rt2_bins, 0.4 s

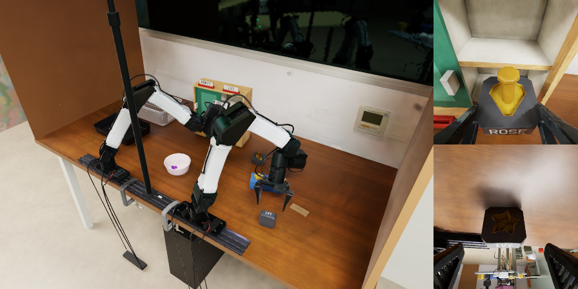R 166 -453 80, -48 -12 -87, 23 -97 1, 90. L 457 -75 176, 96 11 -27, 13 -99 6, 60. Camera -598 -742 901, 67 47 -57, 57 -82 -1

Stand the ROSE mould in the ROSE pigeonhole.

0 128 128 128 128 128 128 5 131 128 121 129 128 128 202
